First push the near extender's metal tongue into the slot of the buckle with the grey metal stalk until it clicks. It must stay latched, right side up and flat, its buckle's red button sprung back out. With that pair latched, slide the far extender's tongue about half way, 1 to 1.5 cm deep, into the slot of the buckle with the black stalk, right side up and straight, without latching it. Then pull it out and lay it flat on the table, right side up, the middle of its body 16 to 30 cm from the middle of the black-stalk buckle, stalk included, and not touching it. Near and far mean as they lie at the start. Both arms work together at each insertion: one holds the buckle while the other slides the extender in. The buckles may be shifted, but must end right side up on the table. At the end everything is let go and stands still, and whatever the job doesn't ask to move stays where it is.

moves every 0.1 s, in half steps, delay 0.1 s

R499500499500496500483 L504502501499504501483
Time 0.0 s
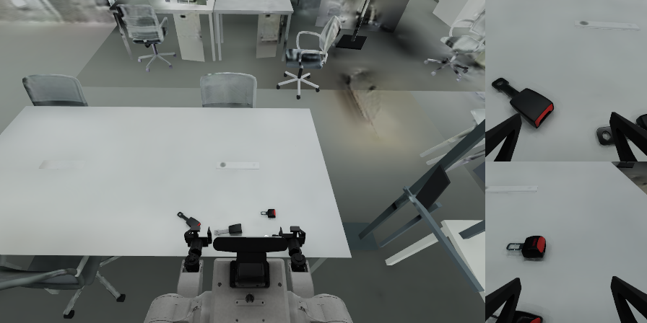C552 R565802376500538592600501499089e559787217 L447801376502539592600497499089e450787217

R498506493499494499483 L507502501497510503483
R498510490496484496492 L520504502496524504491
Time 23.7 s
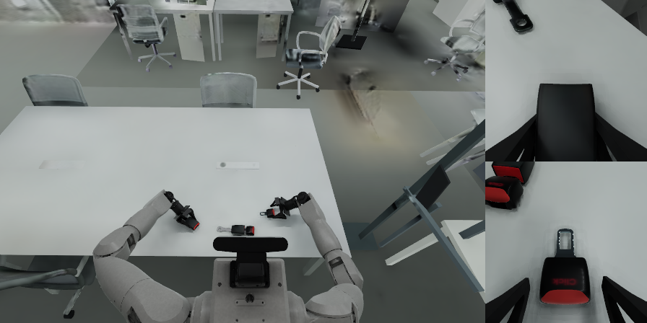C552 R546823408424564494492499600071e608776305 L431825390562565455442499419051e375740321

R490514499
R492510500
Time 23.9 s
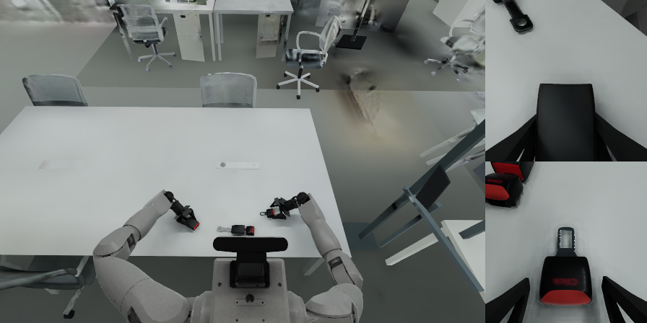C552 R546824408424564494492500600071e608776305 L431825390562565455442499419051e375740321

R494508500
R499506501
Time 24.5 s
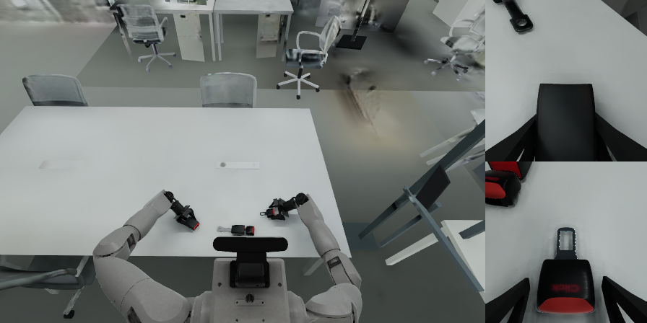C552 R544826408424564494492500600064e607776306 L431825390562565455442499419051e375740321

R500500503501502499478
R501500501501502499483
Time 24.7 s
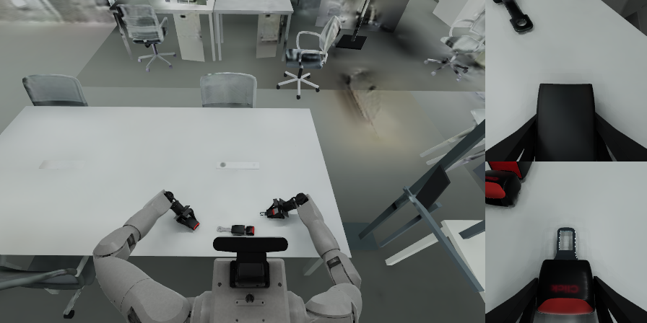C552 R544826408424564494492500600053e606776306 L431825390562565455442499419051e375740321

R501500501500502500483
R501502499500500500483
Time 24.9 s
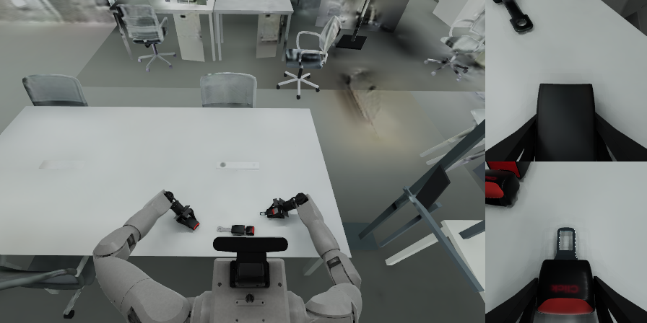C552 R544826408424565495492499600053e606776306 L431825390562565455442499419051e375740321

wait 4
R500498500 L500498500
R500494500 L500494500
R496488502 L507486504500498500490
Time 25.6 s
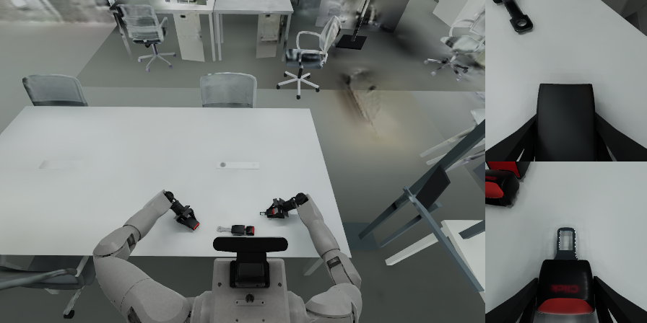C552 R544826408424565495492499600053e606776306 L431825390562564455441499419051e375740321

R492484500 L514480508500494500490
R472484501500504500490 L544480520501484499490
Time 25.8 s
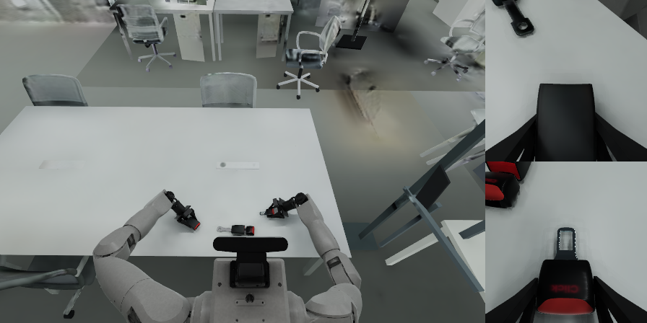C552 R543825408424565495492499600053e607776306 L433824390562564455442498419051e375740321

R452484502 L567482530501478499490
R417488504500506500490 L590492535500474500490
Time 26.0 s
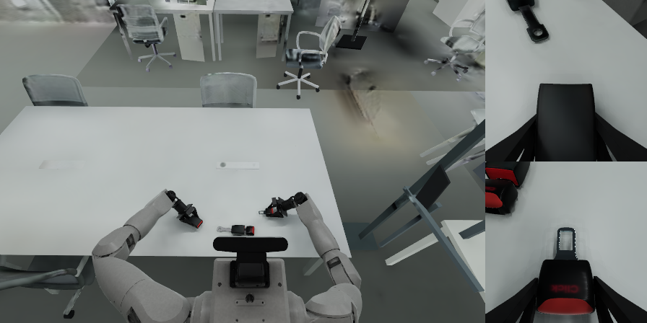C552 R540822409424565497495499600053e605777306 L439822394566564462451499413051e375739321

R388494505500508503490 L602500538500470500490
R373498501500508503490 L617500539501470499490
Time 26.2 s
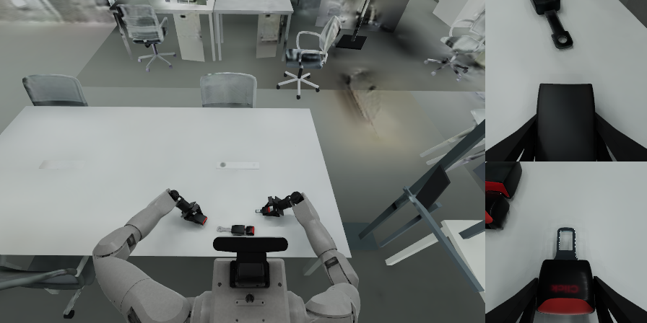C552 R531822410425566500499499600053e602779306 L448822399570565471462499408051e376740322

R377498500500508503490 L619502534500472497490
R412506500 L614504533499472499490
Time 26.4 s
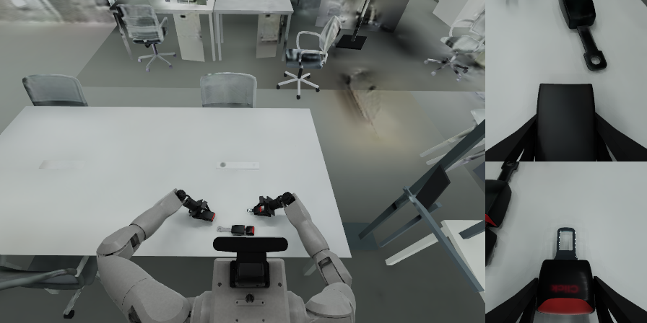C552 R519822411424565502502498600053e596781307 L460822403573565479472500404051e379742324

R442512500500504503490 L614504536499470499490
R468516502 L599506529500476497490
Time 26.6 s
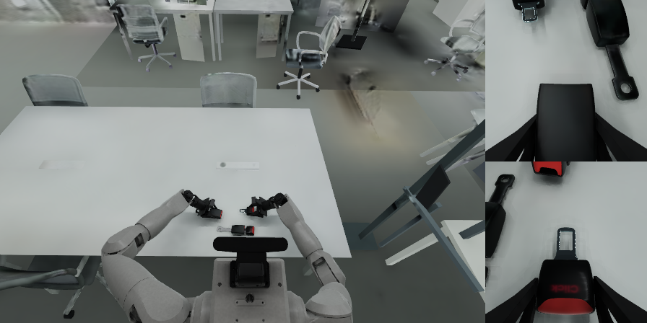C552 R511823410423564503502498600053e592782307 L470823407574566488485499401051e382745325

R482518502 L581510521500482497490
R483512501 L548516510499488499490e525530499
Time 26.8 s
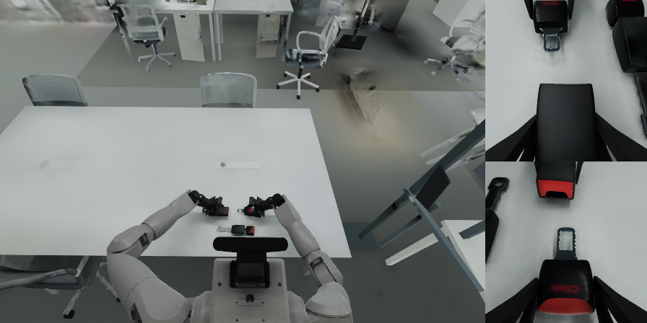C552 R510825411423564504504498600053e590783307 L479824410575565493491500400051e386747327

R482504499 L527518503499494499490e518526495
R483502498 L513516498
